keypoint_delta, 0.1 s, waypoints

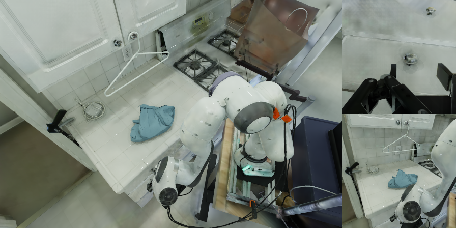R -82 1025 265, -22 87 45, -70 18 -69, 61. Camera 955, 0 84 55, 100 0 0

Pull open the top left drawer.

R483541529504500502497501496
